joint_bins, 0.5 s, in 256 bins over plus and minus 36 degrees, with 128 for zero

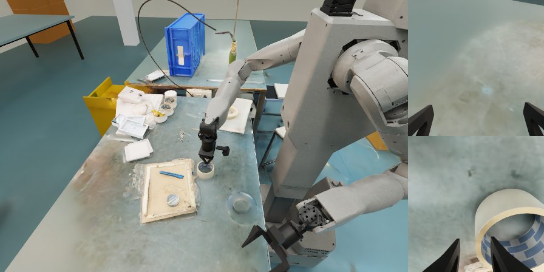R joints -57 -23 90 92 34 10 79, 468 63 53, 0 -1 -100, 13 99 -1, 31. L joints -44 -1 32 -129 25 21 -10, 284 523 151, 77 52 -38, 56 -83 0, 89. Camera 412 736 819, 8 -74 -67, -99 -11 0

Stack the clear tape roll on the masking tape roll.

130 130 129 123 130 130 126 74 128 128 128 128 128 128 128 253
